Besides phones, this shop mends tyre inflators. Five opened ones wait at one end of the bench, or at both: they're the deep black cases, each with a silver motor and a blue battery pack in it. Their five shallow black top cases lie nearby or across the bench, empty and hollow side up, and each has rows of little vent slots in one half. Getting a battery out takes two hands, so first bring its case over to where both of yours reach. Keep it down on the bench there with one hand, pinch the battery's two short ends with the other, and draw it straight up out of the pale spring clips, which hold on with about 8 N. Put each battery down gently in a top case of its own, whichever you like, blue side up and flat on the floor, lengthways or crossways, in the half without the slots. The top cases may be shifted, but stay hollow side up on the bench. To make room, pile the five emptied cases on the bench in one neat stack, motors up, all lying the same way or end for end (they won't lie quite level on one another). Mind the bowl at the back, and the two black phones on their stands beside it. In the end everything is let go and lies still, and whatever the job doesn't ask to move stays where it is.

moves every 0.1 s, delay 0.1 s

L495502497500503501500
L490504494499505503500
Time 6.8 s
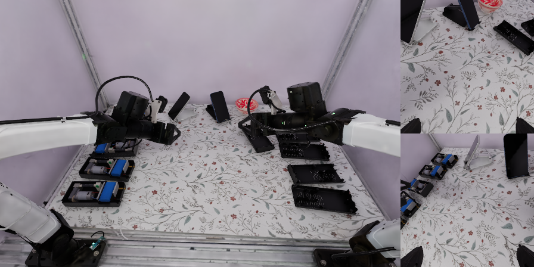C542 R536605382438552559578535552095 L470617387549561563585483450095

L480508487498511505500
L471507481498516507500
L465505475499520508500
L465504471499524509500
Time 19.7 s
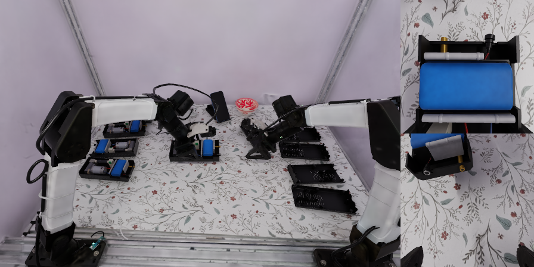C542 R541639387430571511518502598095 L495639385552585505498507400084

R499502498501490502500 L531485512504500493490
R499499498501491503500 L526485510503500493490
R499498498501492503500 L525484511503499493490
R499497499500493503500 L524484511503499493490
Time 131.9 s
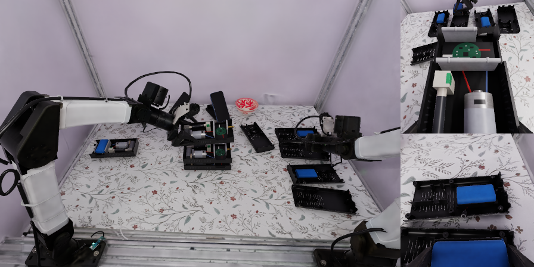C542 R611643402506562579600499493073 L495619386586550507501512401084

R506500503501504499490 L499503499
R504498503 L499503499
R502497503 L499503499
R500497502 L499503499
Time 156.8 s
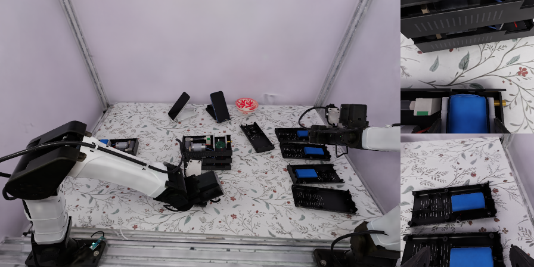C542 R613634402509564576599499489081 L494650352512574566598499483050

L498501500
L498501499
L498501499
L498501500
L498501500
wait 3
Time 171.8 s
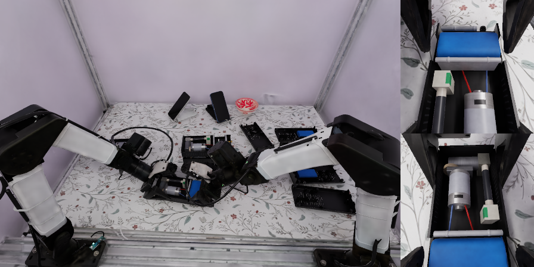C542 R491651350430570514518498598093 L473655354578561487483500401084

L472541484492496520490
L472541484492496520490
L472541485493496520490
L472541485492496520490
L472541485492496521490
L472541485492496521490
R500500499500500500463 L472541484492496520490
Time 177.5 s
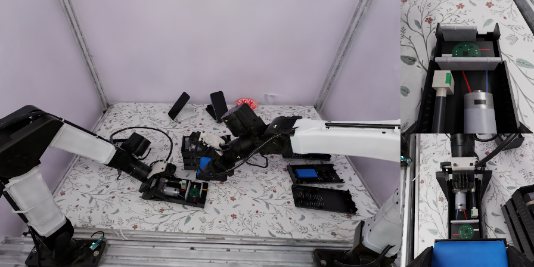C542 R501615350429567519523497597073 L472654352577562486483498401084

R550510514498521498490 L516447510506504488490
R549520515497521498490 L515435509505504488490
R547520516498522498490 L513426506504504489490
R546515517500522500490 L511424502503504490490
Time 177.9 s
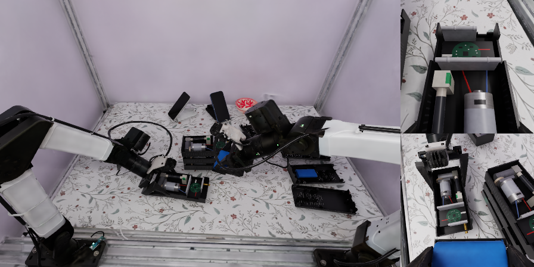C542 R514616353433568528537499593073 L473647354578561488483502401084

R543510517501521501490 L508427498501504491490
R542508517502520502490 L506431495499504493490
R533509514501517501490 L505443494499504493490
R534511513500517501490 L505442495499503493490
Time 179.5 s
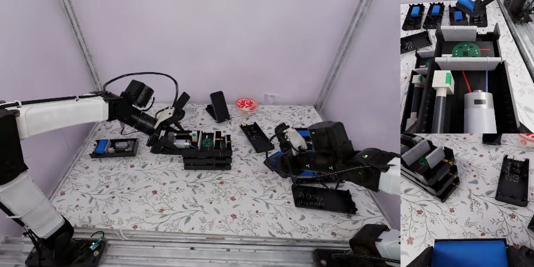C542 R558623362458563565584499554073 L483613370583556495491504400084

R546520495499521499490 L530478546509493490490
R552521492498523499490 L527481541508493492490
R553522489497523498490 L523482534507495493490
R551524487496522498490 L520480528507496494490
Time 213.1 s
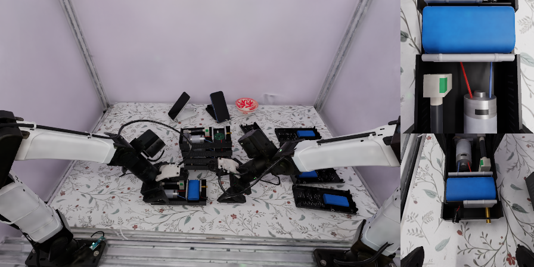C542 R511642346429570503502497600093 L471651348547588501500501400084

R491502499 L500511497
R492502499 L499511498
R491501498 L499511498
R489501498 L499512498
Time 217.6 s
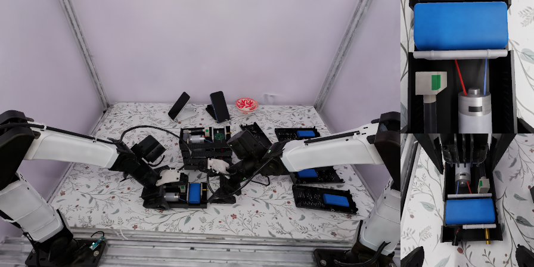C542 R505643346430571503503499600093 L471656346549587499498500400094

R490496502 L506490504501500484500
R488494502 L507489505502501484500
R487494501 L508488505502501483500
R487495500 L508487505503501483500
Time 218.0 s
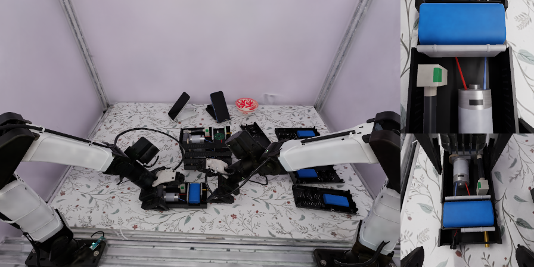C542 R503643346429571503503499600093 L470657346557582498499498400094

R488496500 L508487505503501483500
R488496501 L509486505503501482500
R489496501 L509486506503501483500
R490496501 L509486506503501483500
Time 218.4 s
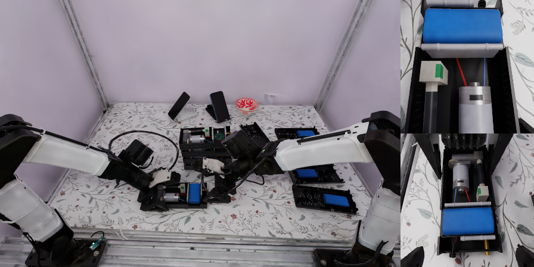C542 R501643347429571503503498600093 L470657346566575497499497400094

R491496500 L509487506503501484500
R491496500 L509489506503501485500
R492496500 L509492506503501488500
R492496500 L508496506502500490500
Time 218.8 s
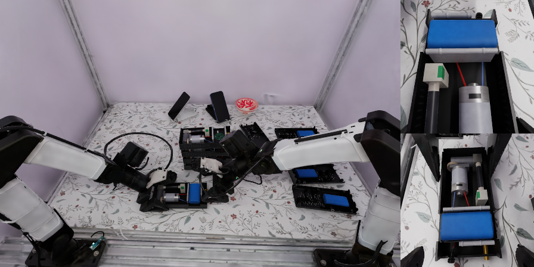C542 R499643347429571503503498600093 L471656346573568497498498400094

R493496499 L507496506502500492500
R494496499 L505495506501499494500
R495496499 L504494506501499495500
R495496499 L504494506501499496500
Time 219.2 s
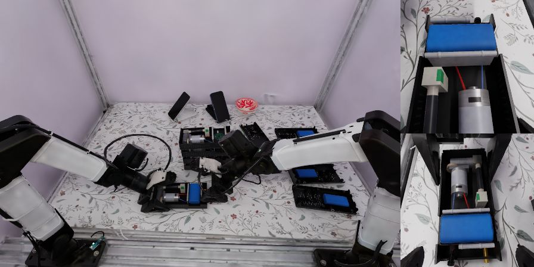C542 R499643347429571503503498600093 L472657346576564497496499400094

R495496499 L503494506501498496500
R496497499 L503495506501498497500
R498499499 L502496505501498497500
L502497504
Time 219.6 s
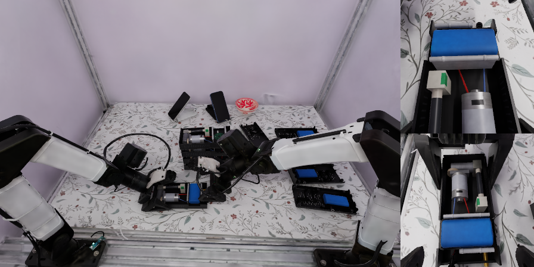C542 R497642347429570504503498600093 L472656347578562498497500400094

L501499502
hold
hold
hold
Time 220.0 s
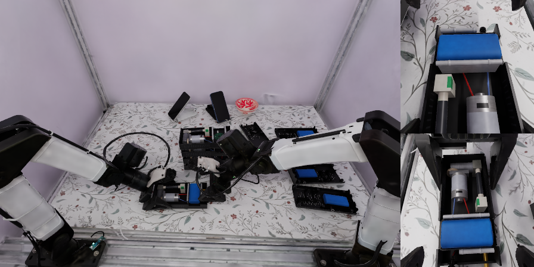C542 R497642347429570504503498600093 L473655348579561499498500400094

hold
L499501499500500501477
L499501499500500501477
L499501500500500501484
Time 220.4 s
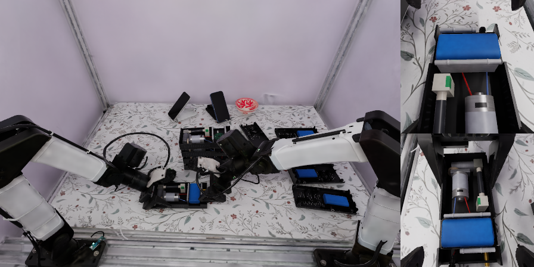C542 R497642347429571504503498600093 L473655348579561499498500400086

L499501500500500501488
L499501500500500501488
L499501500500500501488
R494504500 L496505498499500503490
R488507500500498501500 L493509496498499505490
R483512500 L488516492496498508490
R481513500500498501500 L484522490494497511490
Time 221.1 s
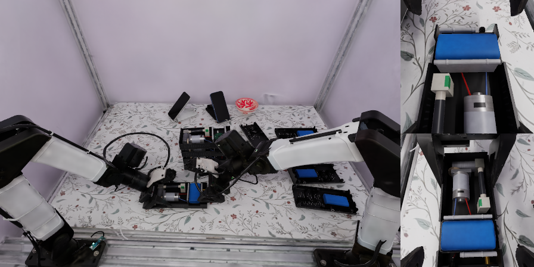C542 R496644347430571503503499600093 L473655348579561499498500400084

R484508500 L483523489493497511490
R487504502501499503500 L480527487492497513490
R491501503502499504500 L478530486492496515490
R493501503502500503500 L477533485491496516490
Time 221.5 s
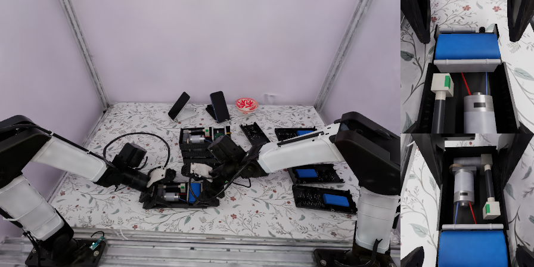C542 R492649346431572500501500600093 L473655348579561499498500400084

R493501502502500503500 L475535484490496517490
R494501502501500503500 L474535483490496517490
R494501502501500503500 L473538482489496518490
R495502502 L471540480489495519490
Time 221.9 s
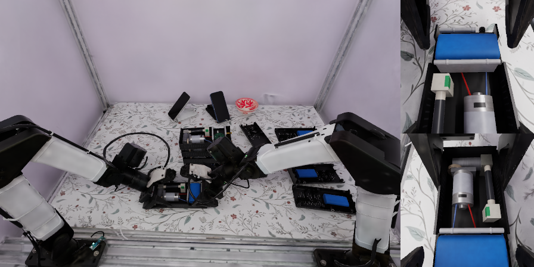C542 R492650346430572501501500600093 L473655348579561499498500400084

R496502501 L470542479488495520490
R496501501 L470543479488495520490
R497500501 L469543480488495520490
R497500500 L469542480488495520490
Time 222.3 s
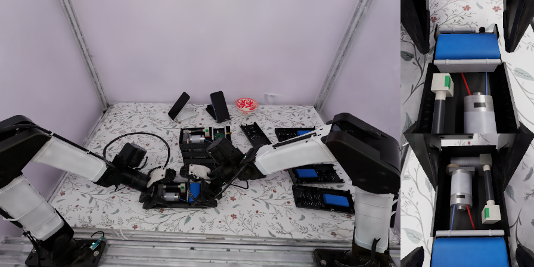C542 R491651347430571501501500600093 L473655348579561499498500400084

R498500500 L469542480488495520490
L470542479488495520490
L470542479488495520490
L470542479488495520490
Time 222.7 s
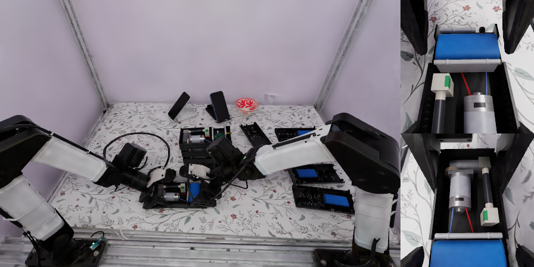C542 R490650347429570502501499600093 L473655348579561499498500400084

R501502498 L469542480488495520490
R502503498 L469542480488495520490
R503504497 L469542480488495520490
R503504497 L470542479488495520490
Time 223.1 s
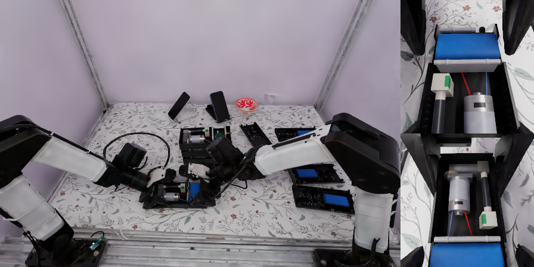C542 R490650347428569502501498600093 L473655348579561499498500400084

R503503498 L470542479488495520490
L469542479488495520490
L469542480488495520490
L469542480488495520490
R500500499500499500463 L470542479488495520490
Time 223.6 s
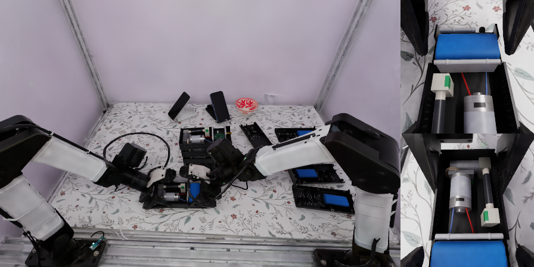C542 R490651347429570502501499600093 L473655348579561499498500400084

R500500499500499500463 L470542479488495520490
R500500499500499500475 L469542479488495520490
R500500500500500499484 L469542480488495520490
R500500500500500499484 L469542480488495520490
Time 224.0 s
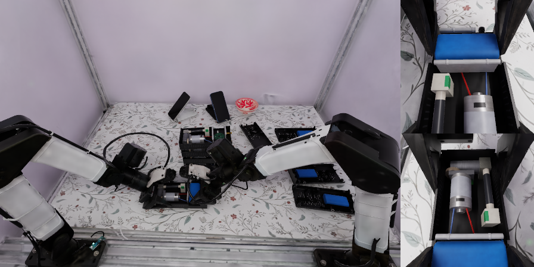C542 R490651347428570502501499600073 L473655348579561499498500400084

R500500500500500499484 L470543479488495520490
R500494500 L470542479488495520490
R501488499 L469543479488495520490
R501482500 L469542480488495520490
R501476499 L469542480488495520490
R502464499 L470543479488495520490
R504453499 L470542479488495520490
R505447500 L469542479488495520490
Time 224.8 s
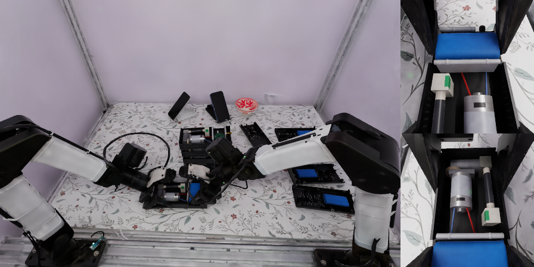C542 R491649346431572500501500600073 L473655347579561498498500400084

R505444501502500503490 L469542480488495520490
R504456502 L469543480488495521490
R503469502 L469542480488495520490
R499477505 L469542480488495520490
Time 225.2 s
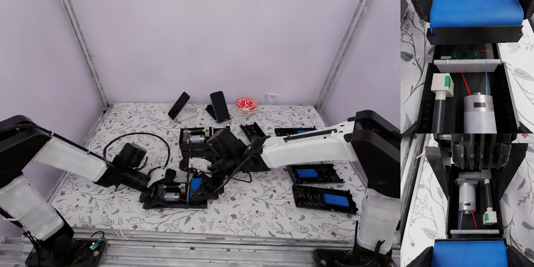C542 R492641345431572500500501600073 L473655347579561498498500400084

R497477506502500503490 L469542480488495520490
R495475508503500504490 L469542479488495520490
R494474508504500505490 L469542479488495520490
R494475507504500506490 L469542480488495521490
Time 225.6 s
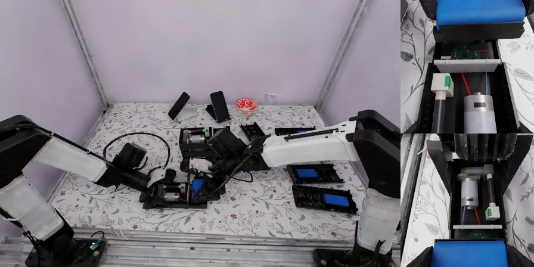C542 R493641344432573499500502600073 L473655347579561498498500400084

R497481505503500504490 L469543479488495520490
R499488504502500503490 L469543479488495520490
R499494503 L469542480488495520490
L469543479488495521490
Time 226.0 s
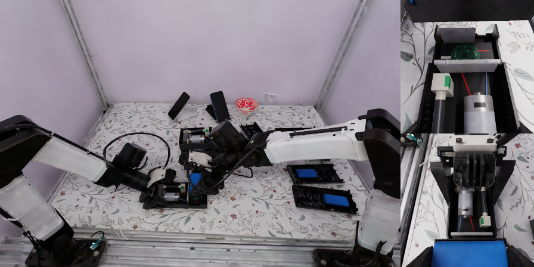C542 R491635346429571501501499600073 L473655347579561498498500400084

R500502499 L469542479488495521490
R500502499 L469542479488495520490
R500502499 L469542480488495520490
R500502499 L469542480488495520490
R500502499 L469542480488495520490
R500502499 L469542480488495520490
R500502500 L469542479488495520490
R500502500 L469542479488495521490
R500502500 L469543479488495521490
R500502500 L469542480488495520490
R500502500 L469542480488495520490
R500502500 L469542480488495520490
R500502500 L469542479488495521490
L469542479488495521490
R506495500 L469542480488495520490
R512488500 L469543480488495521490
R526485502500504500490 L475531484491496516490
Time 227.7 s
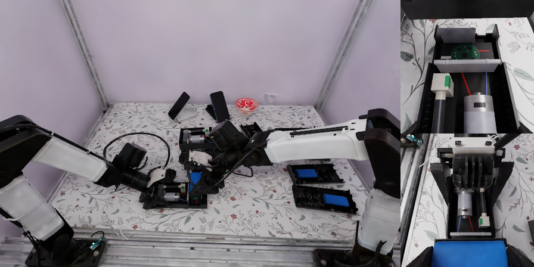C542 R492635346429570501500499600073 L473655347579561498498500400084

R540484504500507500490 L481520487493497512490
R546487503499509500490 L485513490495497510490
R548495504498512499490 L490504493497498506490
R547503505498514499490 L495495496499499503490
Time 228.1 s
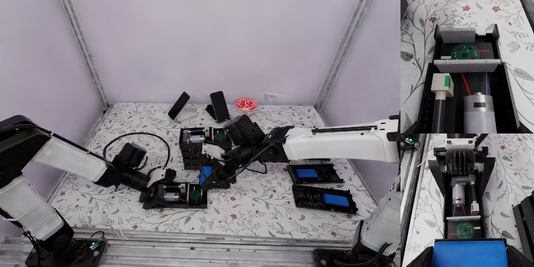C542 R503628349427568508508497600073 L472655347579562498498500400084

R549510505497515498490 L501487500501500499490
R538508507498514499490 L503486501
R536504511499515500490 L508478505504502495490
R537503513500516500490 L514469509507503491490
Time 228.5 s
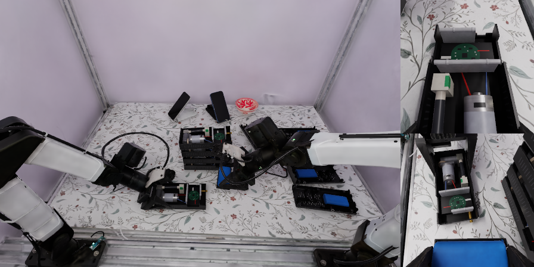C542 R515630349429569513517499598073 L472654346578563498498498400084

R545506513500518500490 L520460513509504487490
R538505512500516499490 L521459514510504486490
R537505514500516500490 L520448513509504487490
R537506517500517500490 L518439512509504488490
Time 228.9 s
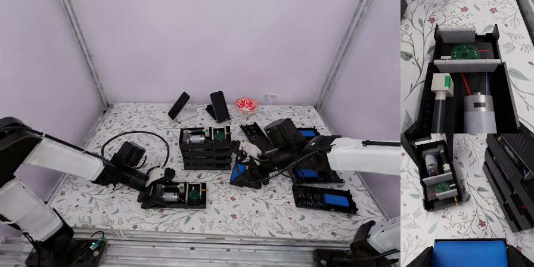C542 R527629353430567524531499595073 L472653347579561498498499400084

R545510518499519500490 L516430510508504488490
R536509515499516499490 L514440507507504489490
R532507518500516499490 L510443503505503492490
R531506523500517500490 L507444500503503494490
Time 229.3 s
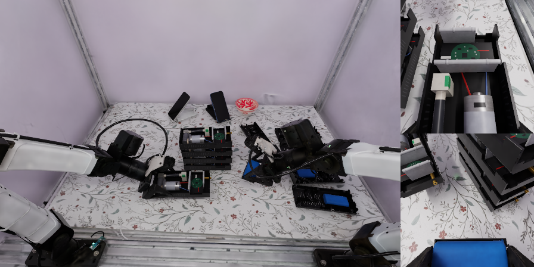C542 R537631357433567533544499590073 L475640349582557500497505400084

R536509526500519500490 L506439500503503494490
R538510532500522500490 L507429501504503493490
R533508534500521500490 L506428500504503493490
R529507537500521500490 L504430497503503494490
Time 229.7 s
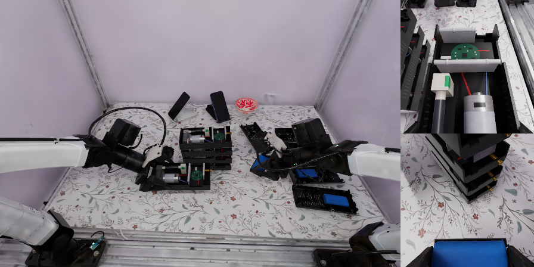C542 R547632366439566545559499581073 L475627349582557500497505400084

R521508528500516500490 L503445497503503494490
R518508533499517500490 L502446496502503495490
R516505539501518500490 L502443495502503495490
R518504549501521500490 L502434496503503494490
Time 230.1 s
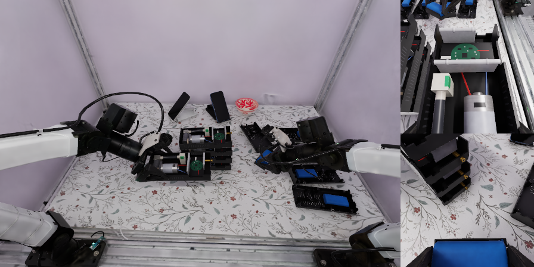C542 R552634372445566551568500573073 L475618349582558500497504400084

R515500541502517500490 L503441497505503493490
R511495545504517501490 L505445502506503492490
R509493547504517501490 L508448507505503492490
R509496555504520501490 L511444514506503491490
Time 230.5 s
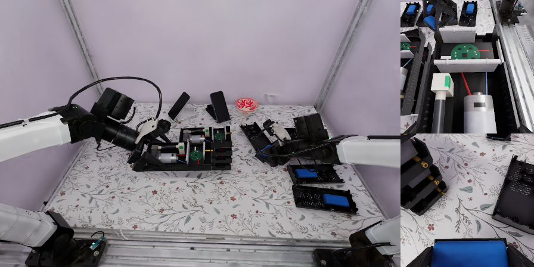C542 R555636384453566559578500563073 L475606350582557500497504400084

R510497547503518501490 L512449513506503491490
R511497546503518501490 L515463519506503491490
R511496548503519501490 L517476524505503492490
R511496556504521501490 L521480533505503492490
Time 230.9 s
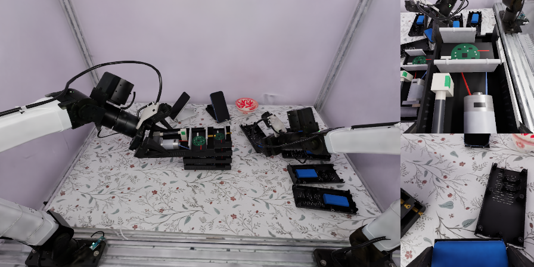C542 R556637394460566564585500553073 L477599355583555501498505400084

R510496546504518501490 L519478529507503492490
R512501543503518501490 L521473533510503490490
R512505542503518500490 L524470535512503488490
R512507547503519500490 L527470542513503487490
